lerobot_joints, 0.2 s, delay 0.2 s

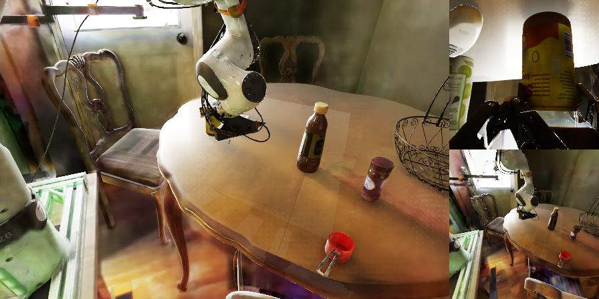R joints 13 34 13 -118 87 137 -146, 501 395 89, -2 83 -56, -100 -2 0, 56. Camera 228 -396 483, 31 78 -55, 93 -37 1
{"j1.pos": 13.0, "j2.pos": 33.8, "j3.pos": 12.9, "j4.pos": -117.8, "j5.pos": 87.3, "j6.pos": 136.7, "j7.pos": -145.8, "grip.pos": 64}

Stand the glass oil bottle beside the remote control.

{"j1.pos": 12.9, "j2.pos": 34.4, "j3.pos": 12.4, "j4.pos": -117.7, "j5.pos": 86.3, "j6.pos": 136.2, "j7.pos": -146.0, "grip.pos": 18}
